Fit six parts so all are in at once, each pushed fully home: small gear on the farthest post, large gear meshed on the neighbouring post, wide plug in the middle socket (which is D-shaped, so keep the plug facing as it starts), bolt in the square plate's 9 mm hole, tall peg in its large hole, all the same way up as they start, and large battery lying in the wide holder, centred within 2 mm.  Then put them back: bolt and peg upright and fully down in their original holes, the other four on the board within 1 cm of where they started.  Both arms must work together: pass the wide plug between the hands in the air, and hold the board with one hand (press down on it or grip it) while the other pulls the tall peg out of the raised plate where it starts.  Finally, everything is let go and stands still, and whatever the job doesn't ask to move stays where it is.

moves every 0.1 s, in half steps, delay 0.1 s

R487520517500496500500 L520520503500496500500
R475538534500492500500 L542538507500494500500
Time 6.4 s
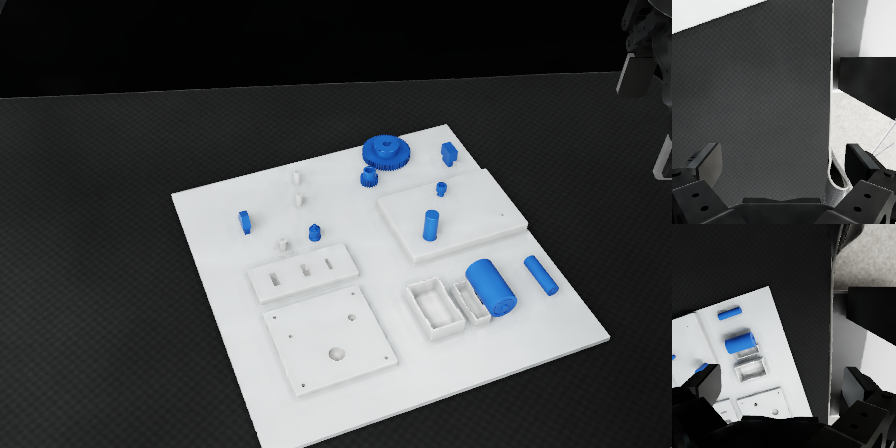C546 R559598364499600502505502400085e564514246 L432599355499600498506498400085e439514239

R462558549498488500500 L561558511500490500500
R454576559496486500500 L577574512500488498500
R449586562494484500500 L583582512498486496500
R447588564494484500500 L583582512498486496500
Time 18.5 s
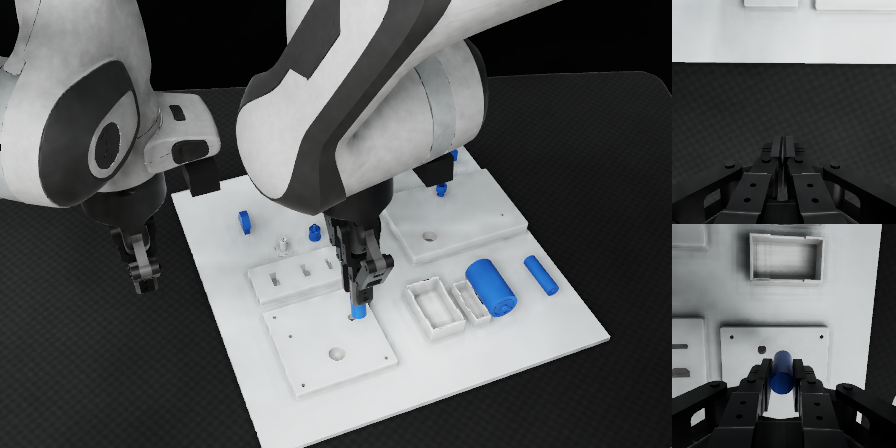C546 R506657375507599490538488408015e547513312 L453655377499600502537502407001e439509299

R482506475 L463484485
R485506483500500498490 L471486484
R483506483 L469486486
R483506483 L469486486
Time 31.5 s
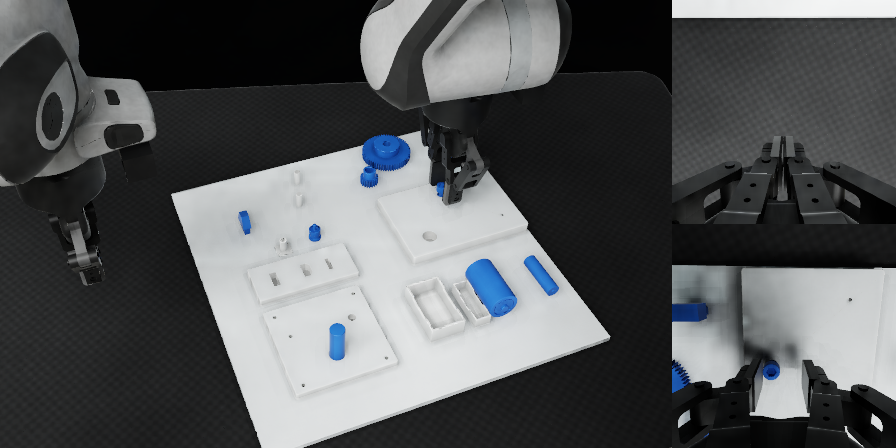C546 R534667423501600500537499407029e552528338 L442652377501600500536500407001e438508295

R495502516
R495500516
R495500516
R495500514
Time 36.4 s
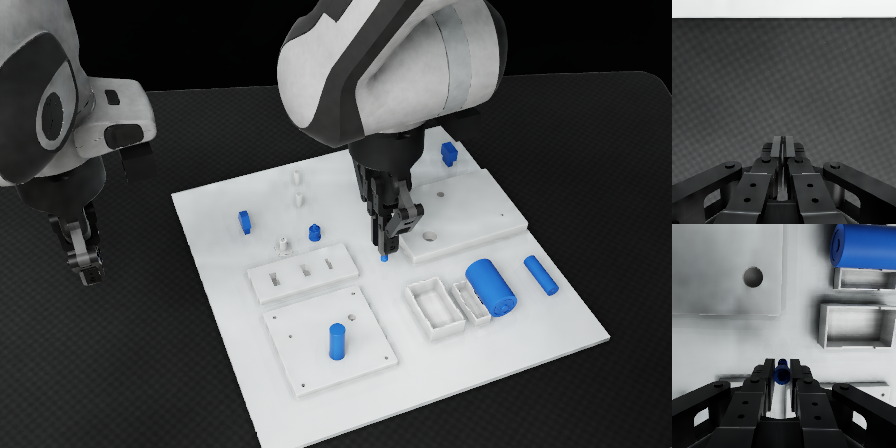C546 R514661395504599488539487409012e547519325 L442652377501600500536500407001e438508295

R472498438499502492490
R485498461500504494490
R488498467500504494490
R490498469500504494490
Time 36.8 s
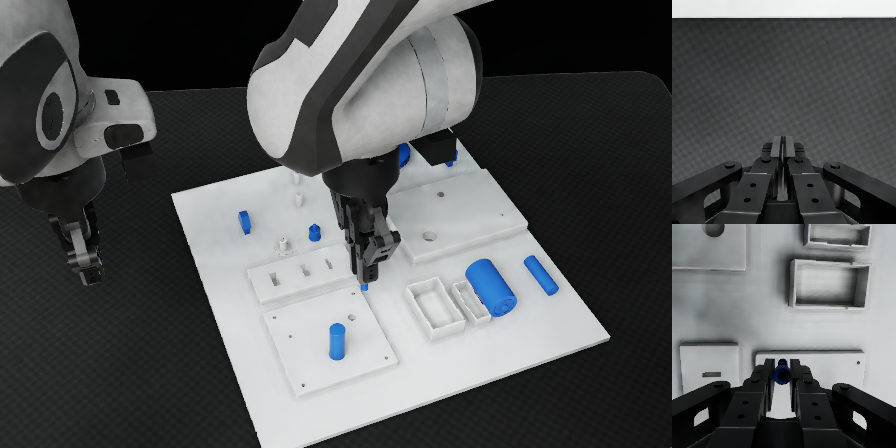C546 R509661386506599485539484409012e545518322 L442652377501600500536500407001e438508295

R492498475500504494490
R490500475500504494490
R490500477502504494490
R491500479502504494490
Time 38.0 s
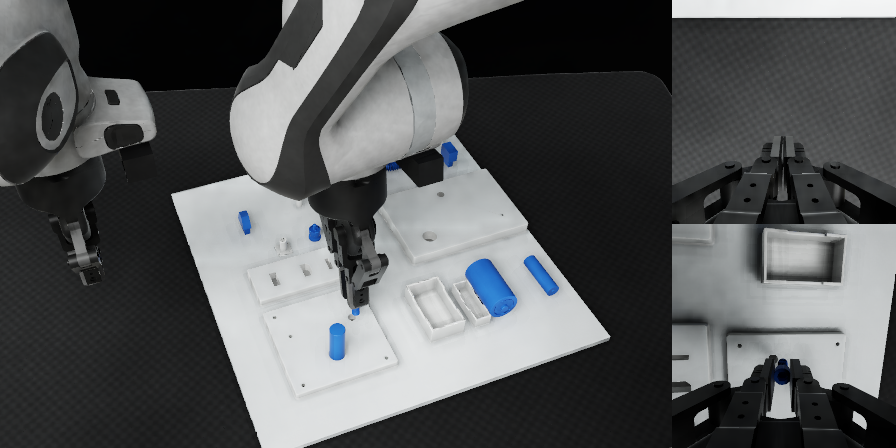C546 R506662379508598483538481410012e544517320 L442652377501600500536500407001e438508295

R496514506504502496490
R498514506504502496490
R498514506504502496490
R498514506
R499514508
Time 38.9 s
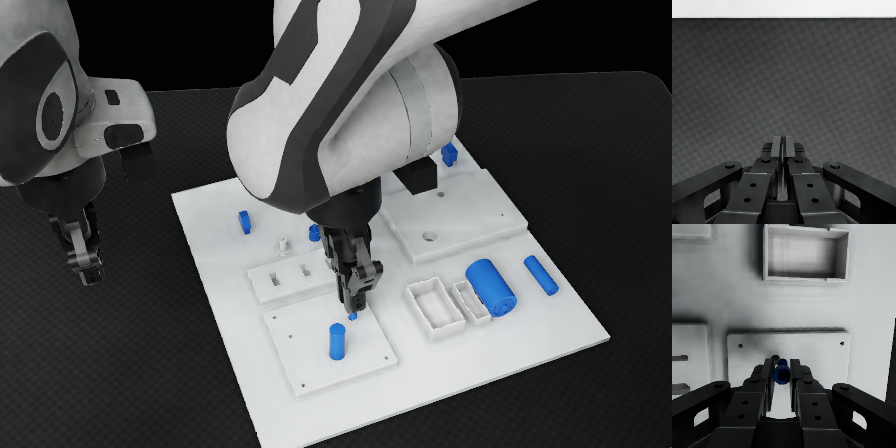C546 R506664379509598484537482409012e543518321 L442652377501600500536500407001e438508295

R498496504
R498496502
R498496502
R498496502
R498496502
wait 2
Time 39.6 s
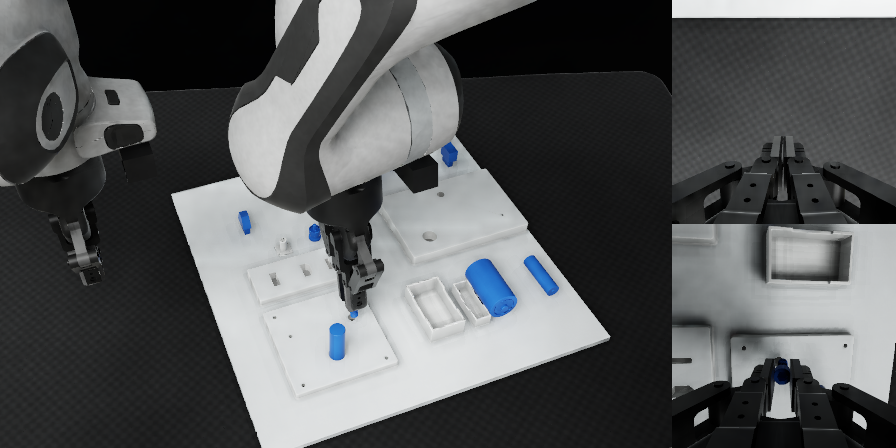C546 R506664380509598485537482409012e543518321 L442652377501600500536500407001e438508295

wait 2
R500502496
R500506496500500502490
R500508496
R500510496
R500512496
R500514496
R500514496
R500512498
R498512500
R498510504
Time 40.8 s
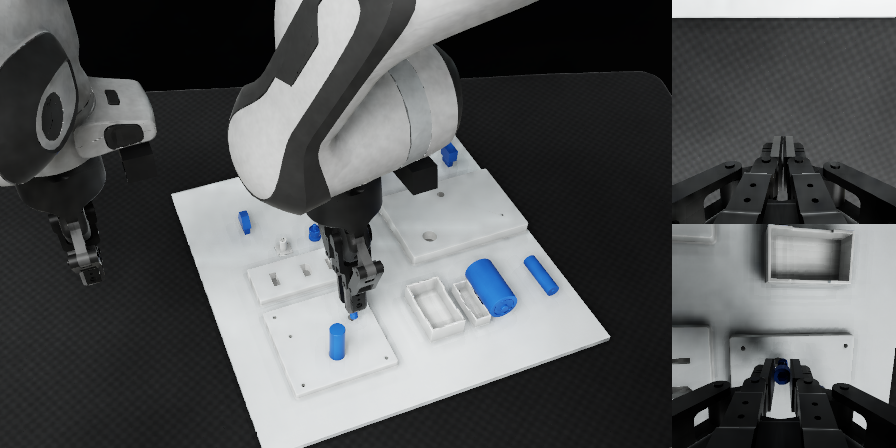C546 R506665380509598485537482409012e543518322 L442652377501600500536500407001e438508295

R498510504
R498506504
R498506504
R498506504
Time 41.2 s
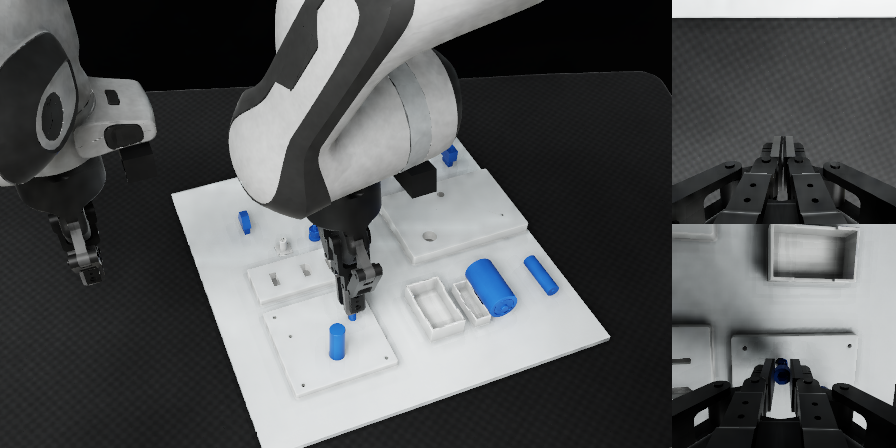C546 R505666380509598485537483409012e543519322 L442652377501600500536500407001e438508295

R498506504
R498506504
R498506504
R498506504
R498506504
R500506504
R500506502
R500504502
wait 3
R500500500506500502490
R500500498510500507490
R502500496515500509490
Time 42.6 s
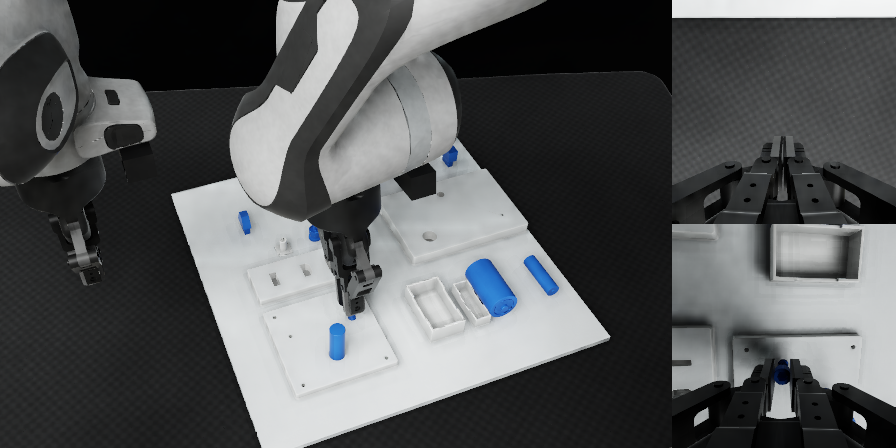C546 R505667380509598485537483409012e543519323 L442652377501600500536500407001e438508295

R502500496519500511490
R502500494523500514490
R502500494523500514490
R502502494521500512490
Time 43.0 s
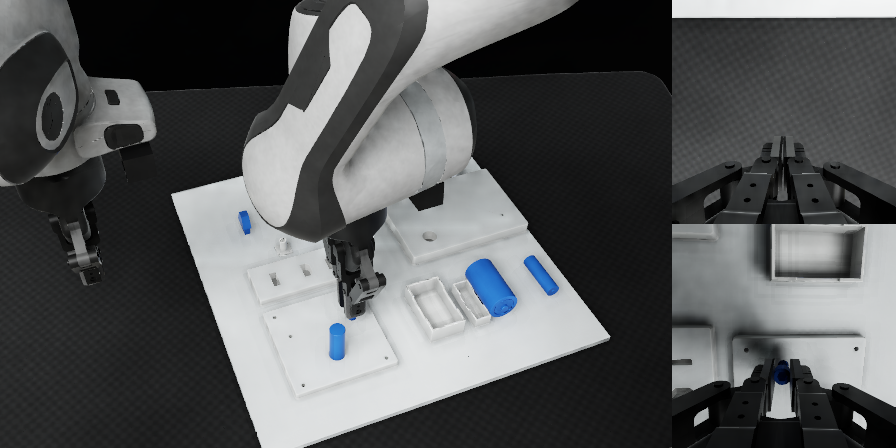C546 R506668380504600492537491408012e543518322 L442652377501600500536500407001e438508295

R502504496516500507490
R502502496512500505490
R502500498508500503490
R502500498506500502490
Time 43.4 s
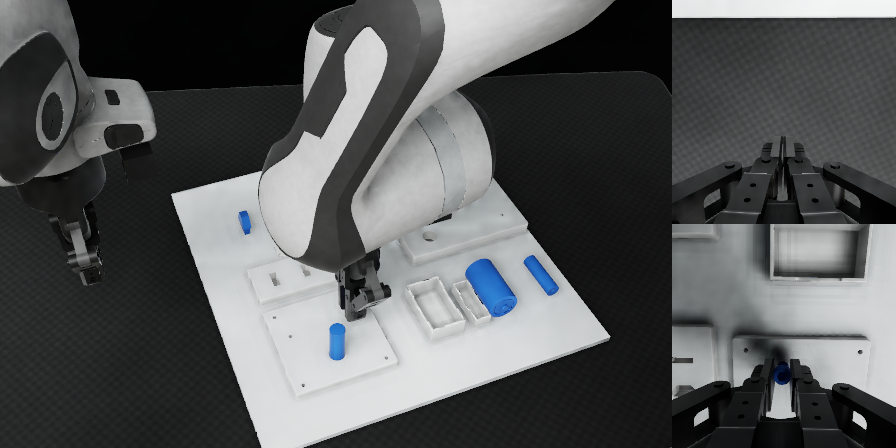C546 R506668379501600498538498408012e544517320 L442652377501600500536500407001e438508295

hold
hold
hold
R502500498504500500514
R502500498504500500514
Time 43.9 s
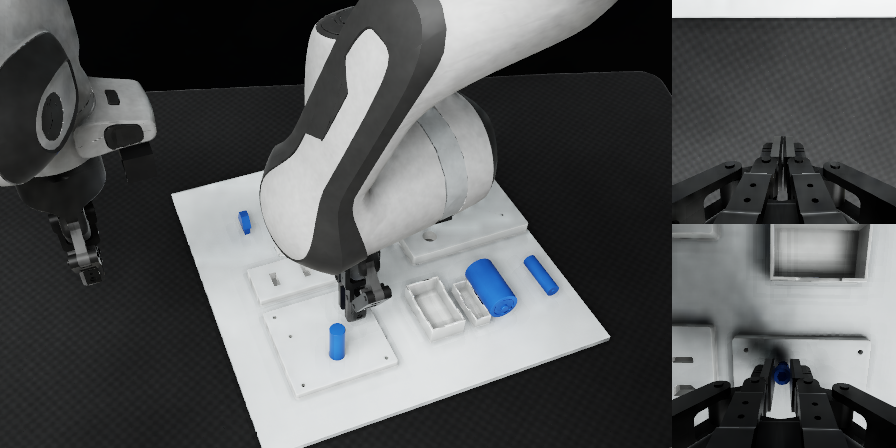C546 R506668379500600498538498408012e544517320 L442652377501600500536500407001e438508295

R502500498504500500514
R502500496504502500506
R505500492
R507496492
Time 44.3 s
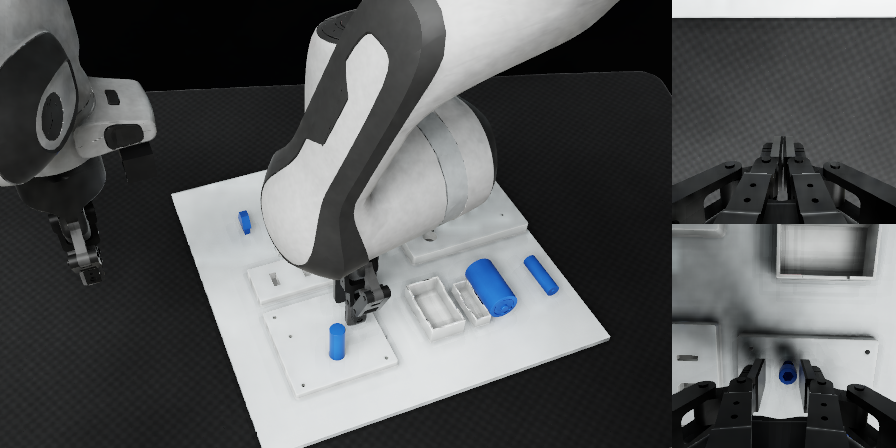C546 R505669380499600500538500408025e544518321 L442652377501600500536500407001e438508295

R506494494
R504492496
R502492498
R500492498
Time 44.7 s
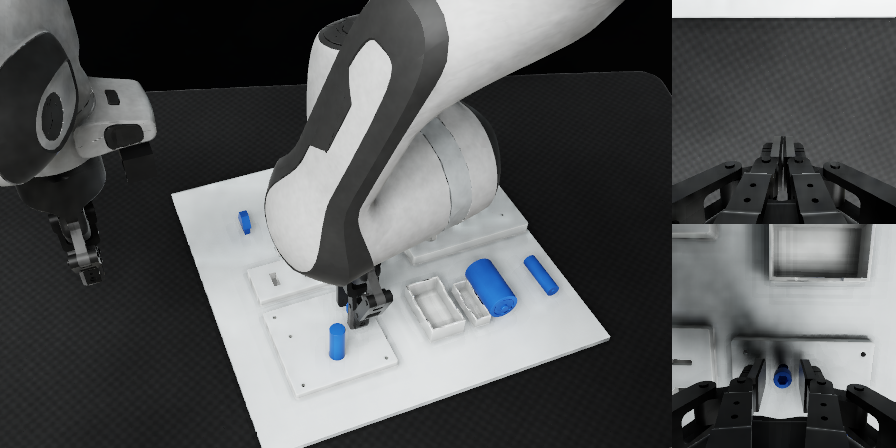C546 R506670379500600500538500407025e544518321 L442652377501600500536500407001e438508295

R500492498
R502474498
R502456498
R502440496
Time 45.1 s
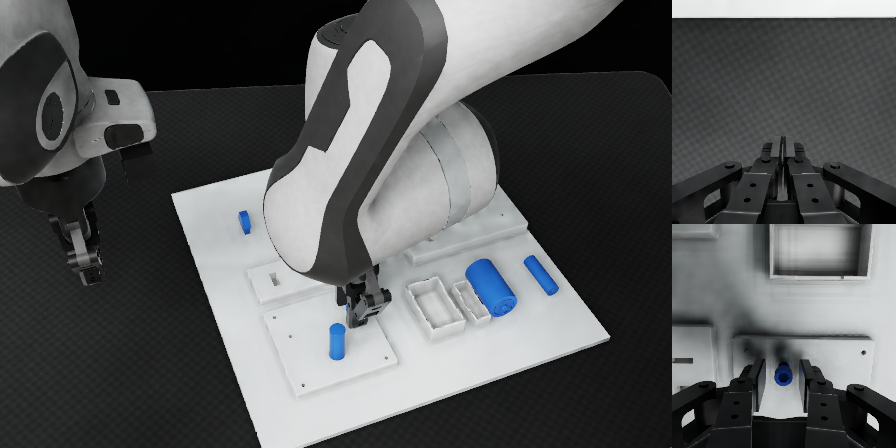C546 R505669380500600500537500407025e544517320 L442652377501600500536500407001e438508295

R504430494
R530448496496500500540
R554470500496500500540
R576492504494500502540
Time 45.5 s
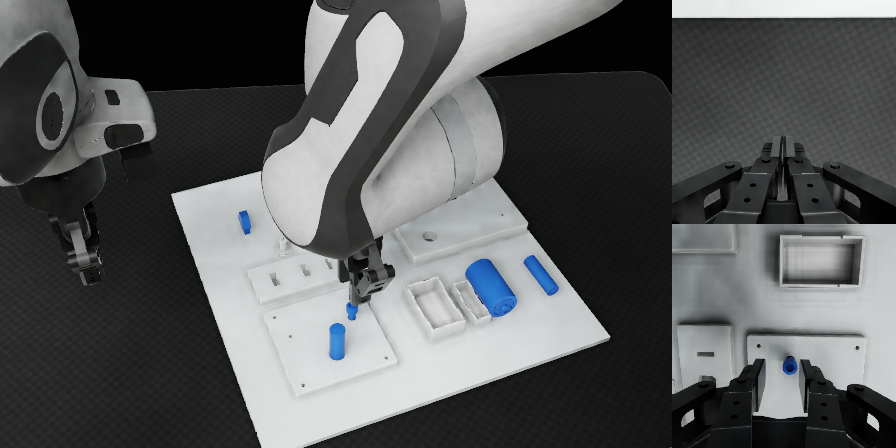C546 R507661381501600502537502407032e546514315 L442652377501600500536500407001e438508295

R592506507494498502537
R595510511494498502525
R591510515496500504512
R583508516
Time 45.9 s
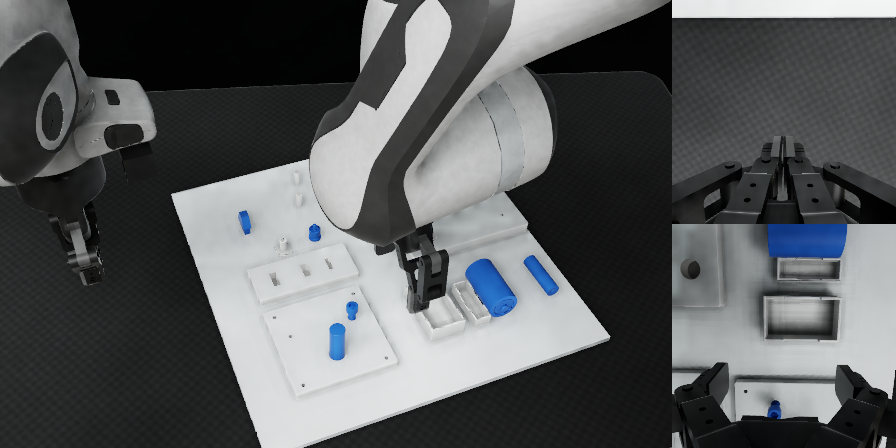C546 R520661383502600501537500407075e550513314 L442652377501600500536500407001e438508295

R575506516
R567506513
R559506510
R538504507
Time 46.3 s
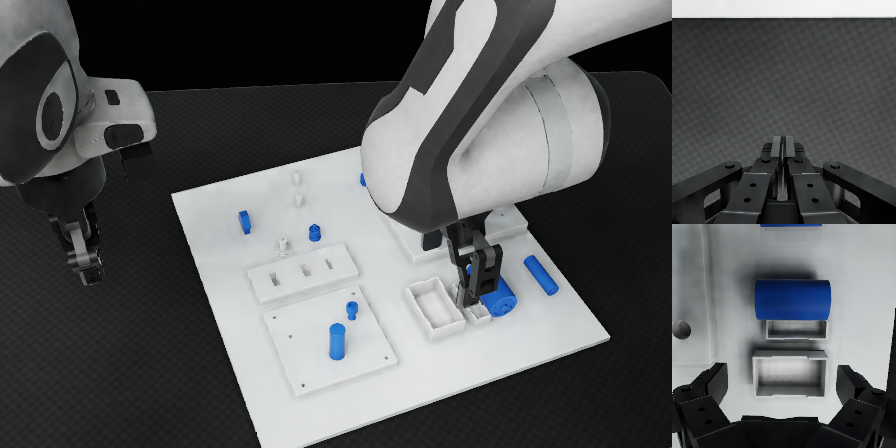C546 R532662385502600501537500407076e553513315 L442652377501600500536500407001e438508295

R530504506
R526504506
R520504505
R524504506
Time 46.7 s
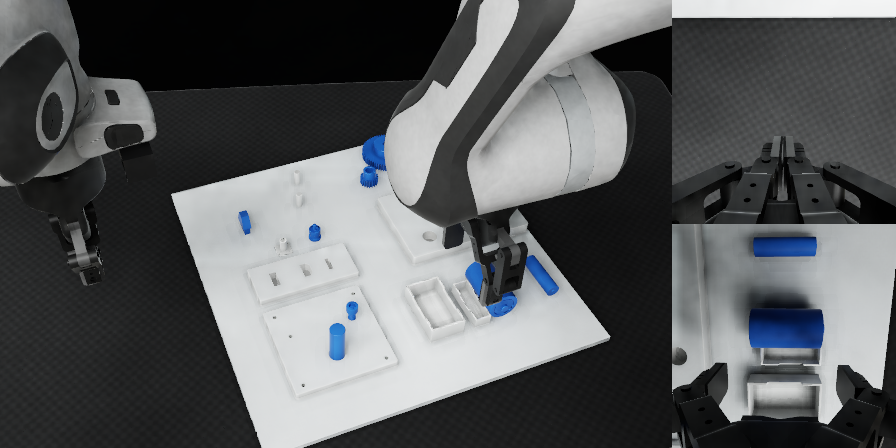C546 R537663386502600501537500407076e554513315 L442652377501600500536500407001e438508295

R524506506
R520506505
R518506505
R518506505
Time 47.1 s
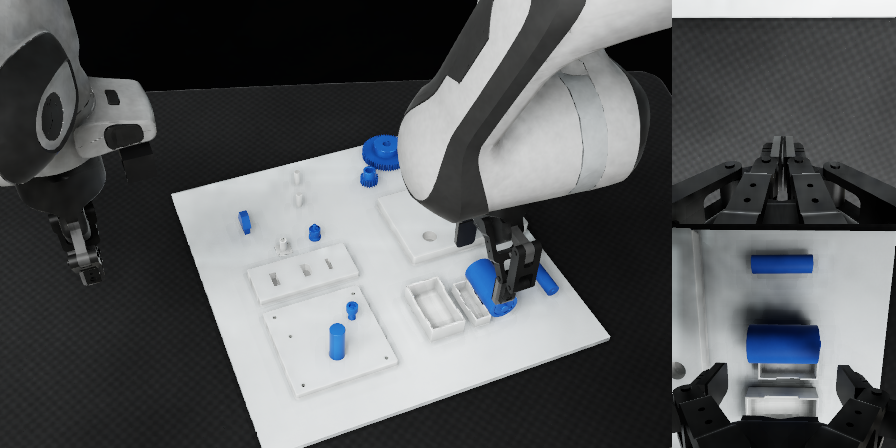C546 R540663387502600501537500407076e555513315 L442652377501600500536500407001e438508295

R514508503
R516508505
R516508505
R512508505
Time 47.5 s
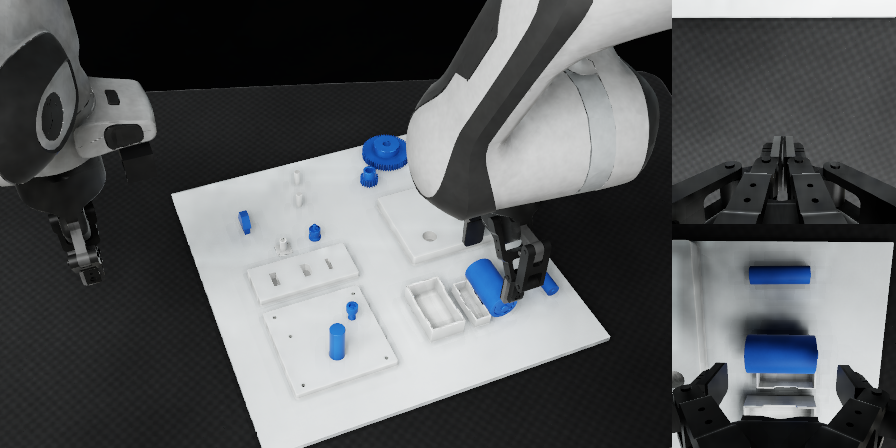C546 R542663387502600501537500407076e556513315 L442652377501600500536500407001e438508295

R508508503
R504508502
R502508502
R500508502
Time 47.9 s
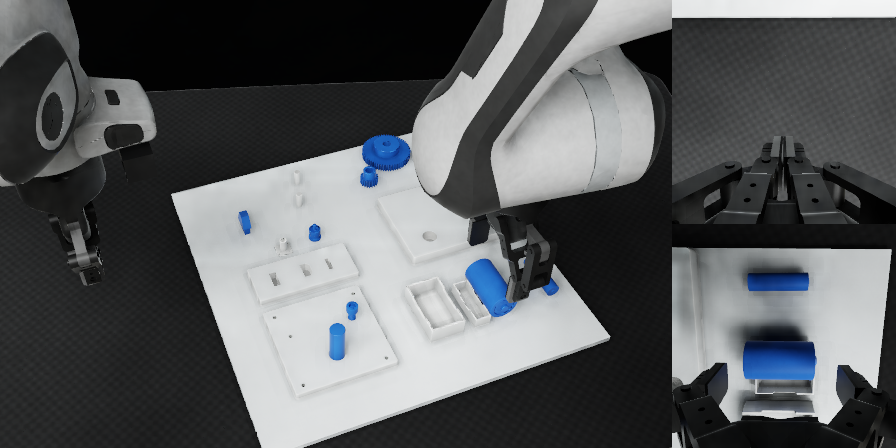C546 R544663387502600501537500407076e556513315 L442652377501600500536500407001e438508295

R500508502
R500508502
R500508502
R498508502
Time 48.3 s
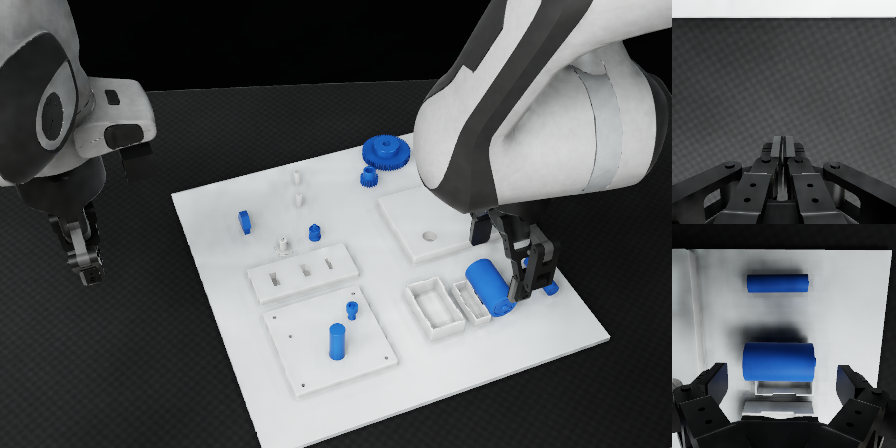C546 R544663387501600500537500407076e556513315 L442652377501600500536500407001e438508295

R496508502
R494506502
R496504502
R498502504
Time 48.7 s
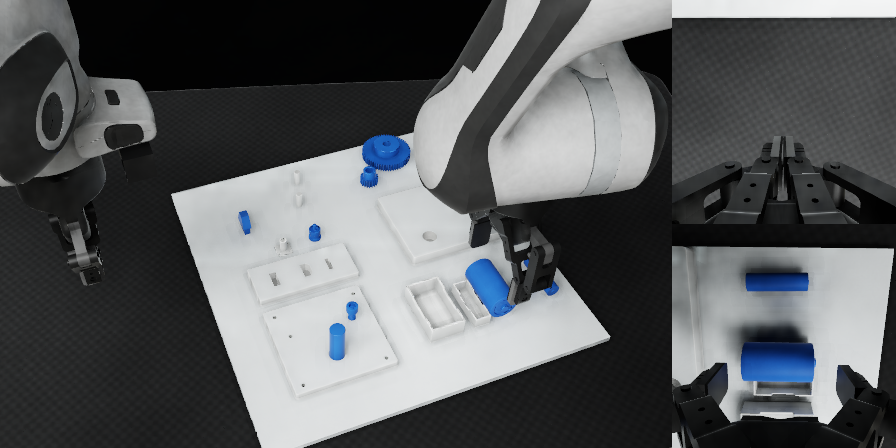C546 R544664387500600500537500407076e556513316 L442652377501600500536500407001e438508295

R500500504
R500498506
R500498506
R500498504
hold
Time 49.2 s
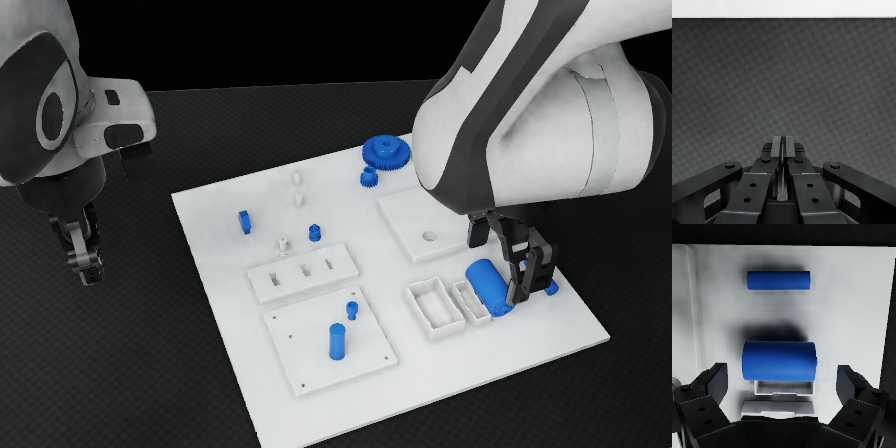C546 R544664388500600500538500407076e556513316 L442652377501600500536500407001e438508294

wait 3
R502508500
R502514500
R502514500
R502518502
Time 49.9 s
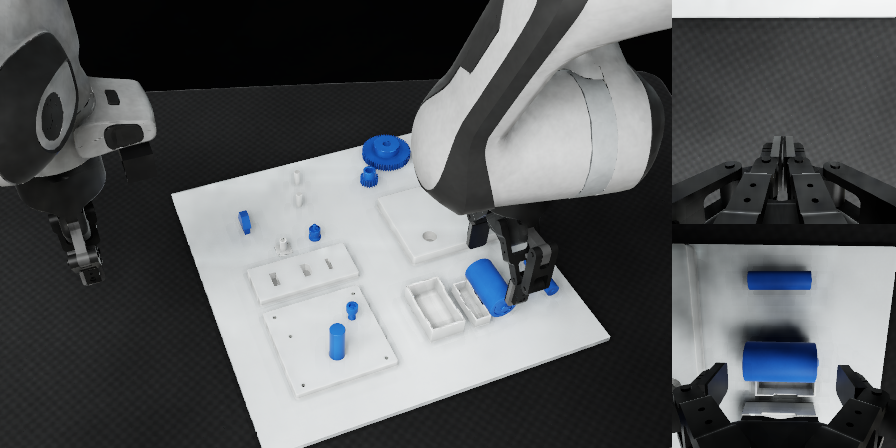C546 R544664387500600500537500407076e556514317 L442652377501600500536500407001e438508294

R502518502
R502518504
R502518504
R502512504
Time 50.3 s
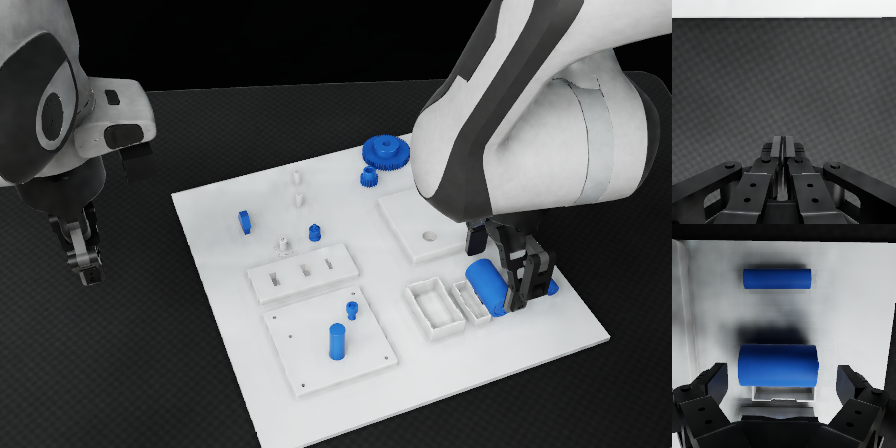C546 R543667387500600499537499407076e556515319 L442652377501600500536500407001e438508294

R502506504
R504502504
R504500504
R504498504
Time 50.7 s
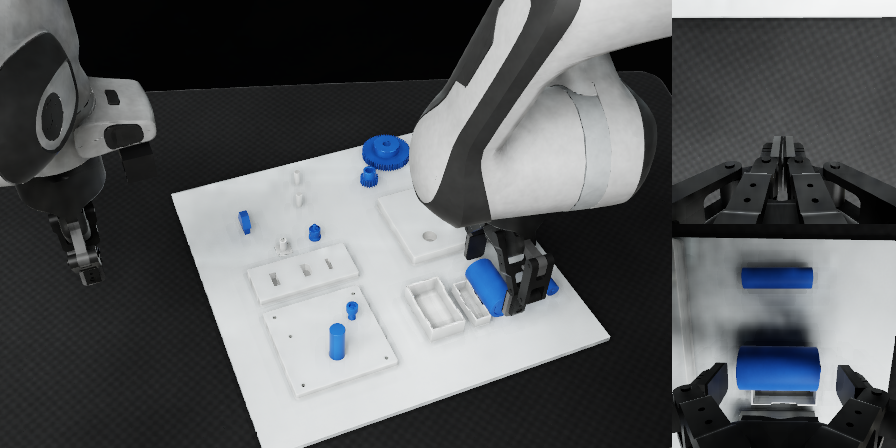C546 R543668387500600499537499407076e556516321 L442652377501600500536500407001e438508294

R504498502
R504500502
hold
hold
hold
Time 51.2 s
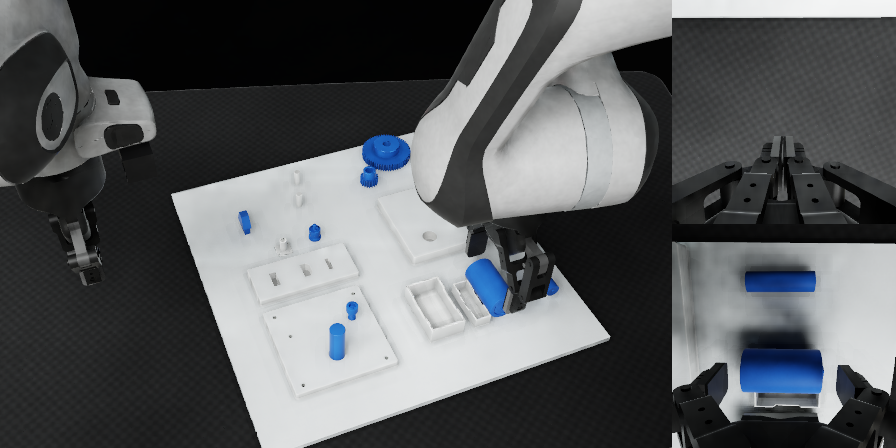C546 R544668388500600500537500407076e556516321 L442652377501600500536500407001e438508294

hold
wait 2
R498500498500500498460
R498500498500500498460
R498498498500500498460
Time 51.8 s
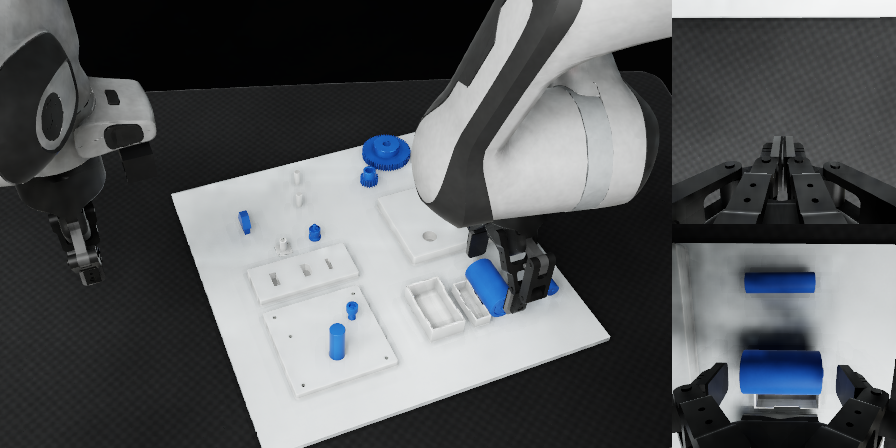C546 R544668388500600500537500407068e556516321 L442652377501600500536500407001e438508294

R498498498500500498460
R498500496500500500460
R500500496500500500460
R500500496500500500460
